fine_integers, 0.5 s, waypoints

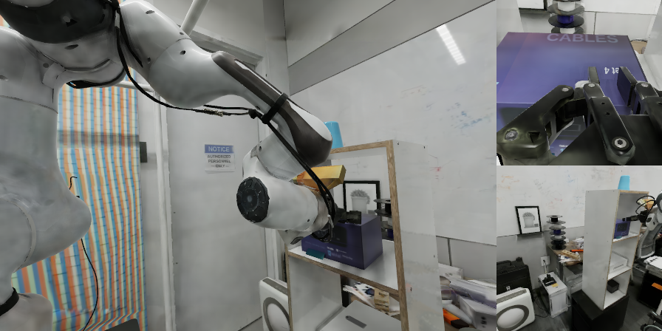R 645 -152 120, 96 11 -27, 12 -99 0, 26. Camera 139 -447 254, 57 82 4, 82 -57 -6
64528,-15249,11965,-24403,-1438,-18549,2581

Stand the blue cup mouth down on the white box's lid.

58472,-15054,15464,-24507,-1485,-18414,2643
